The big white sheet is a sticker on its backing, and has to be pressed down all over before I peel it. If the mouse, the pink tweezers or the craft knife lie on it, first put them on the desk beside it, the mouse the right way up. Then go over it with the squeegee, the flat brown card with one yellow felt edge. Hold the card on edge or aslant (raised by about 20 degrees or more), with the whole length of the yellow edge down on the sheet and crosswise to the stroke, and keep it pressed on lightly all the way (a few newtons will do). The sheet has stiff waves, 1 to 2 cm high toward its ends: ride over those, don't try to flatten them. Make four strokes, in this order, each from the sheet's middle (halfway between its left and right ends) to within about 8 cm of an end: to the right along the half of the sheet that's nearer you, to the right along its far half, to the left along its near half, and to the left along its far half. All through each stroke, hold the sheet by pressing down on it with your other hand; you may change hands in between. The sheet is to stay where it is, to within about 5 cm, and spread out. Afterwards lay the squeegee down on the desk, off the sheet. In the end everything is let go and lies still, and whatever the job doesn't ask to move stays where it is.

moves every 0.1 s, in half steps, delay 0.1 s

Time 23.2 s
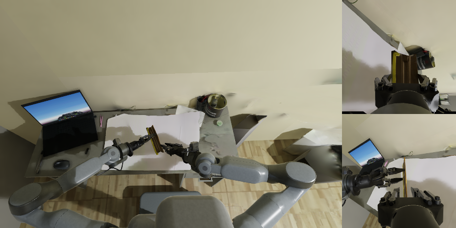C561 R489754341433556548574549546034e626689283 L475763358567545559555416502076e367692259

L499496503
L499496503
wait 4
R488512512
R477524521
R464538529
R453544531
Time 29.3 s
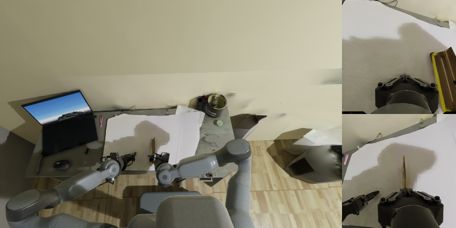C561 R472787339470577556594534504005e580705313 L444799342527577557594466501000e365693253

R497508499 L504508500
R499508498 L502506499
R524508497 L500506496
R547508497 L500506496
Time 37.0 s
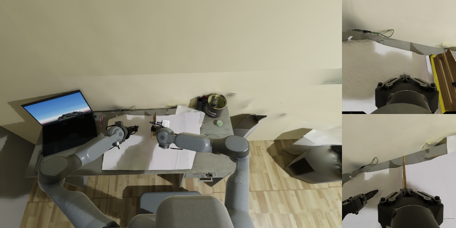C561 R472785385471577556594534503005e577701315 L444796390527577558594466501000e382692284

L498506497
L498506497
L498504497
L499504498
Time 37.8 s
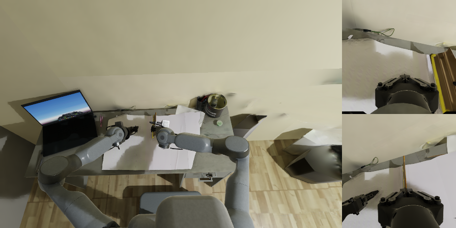C561 R473786386471578556594533503005e577702314 L444797389527577558594466501000e382692285

R503502501
R504506502 L500504500
R504510502500498500496 L500510500
R502512503 L502512499
R504512502 L504510500
R501510502 L504508500
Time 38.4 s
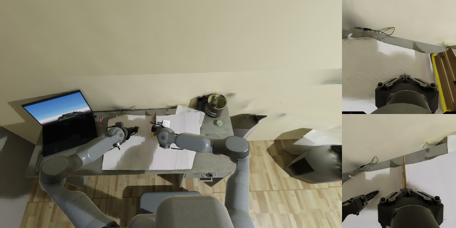C561 R473787386470578556594534504005e577702314 L444799389527577558594466501000e383693285

R498510501 L504508500
R497510499 L503508501
R496512498 L504508500
R498512497 L503508498
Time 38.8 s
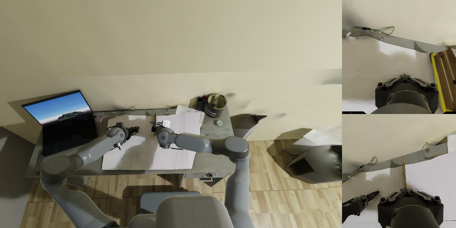C561 R473788387470577556594534504005e578703314 L445800390527577558594466501000e383694286

R524512497 L502506496
R547512497 L502506496
R566512497 L501506495
R573512500 L501506495
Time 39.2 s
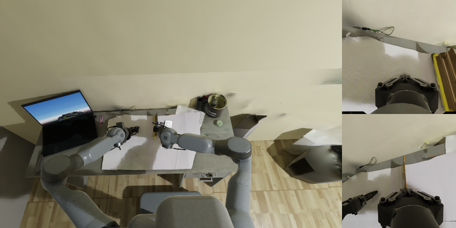C561 R478788387469577556594535505005e583702313 L445800390527576559594466501000e383693286

R573514500 L501506495
R573518500 L500506496e504490507
R572518499 L500506496e506488506
R574518499 L501506495
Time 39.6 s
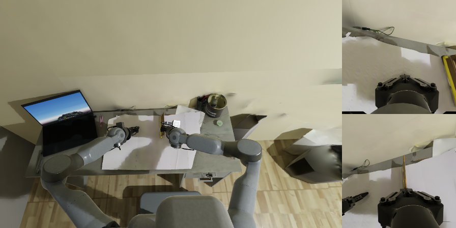C561 R489788387468576556593535505005e592701309 L445800390527576559594466501000e384693286

R578516497 L501506495
R580516496 L501506495
R580516496 L500504496
R578516497e549502468 L500504496
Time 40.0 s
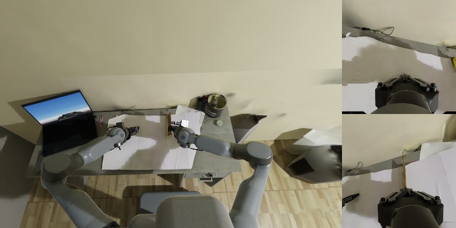C561 R501788388468576556594535505005e601700304 L445800390527576559594466501000e384692287

R576516498e549502468 L501504495
R573516497 L501506495
R575516496 L500506496
R575516496 L500506496
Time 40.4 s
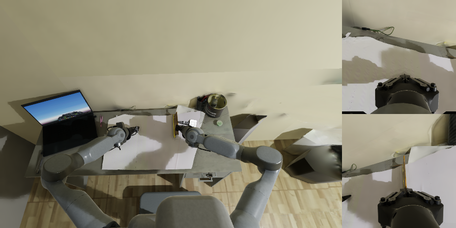C561 R513788388468576556594535505005e609699299 L445800390527576559594466501000e384692287

R575514496 L500504496
R572514496 L500504496
R571512494 L500504496
R574512495 L500504496
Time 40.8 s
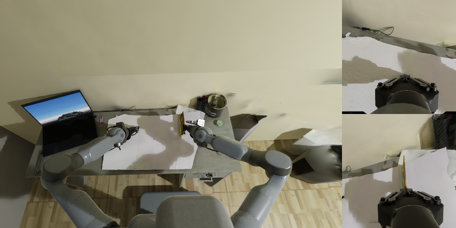C561 R524787389468576556593535505005e616698293 L445800390527576559594466501000e384692287

R570512495 L500504496
R568512496 L500506496
R565512495 L500506496
R565512495 L500506496
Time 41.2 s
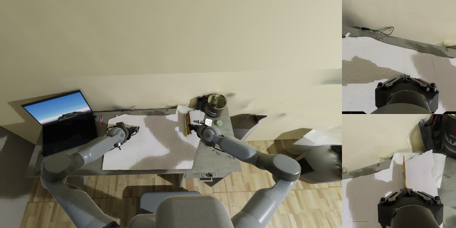C561 R533786389468576556593536506005e621697288 L445800390527576559594466501000e384692287

R568518496 L497506495
R570522495 L497506495e502492503
R572526496 L497506495e502492503
R577530495497502495496 L495504496
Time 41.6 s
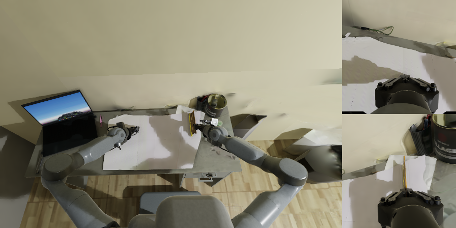C561 R542785389467575557593536506005e625696284 L445800390527576559594466501000e384691287

R564530494497502495496 L495504496
R543526490495504496496 L495504496
R526496489495502496496 L496504498
R522472489495502496496 L496504498
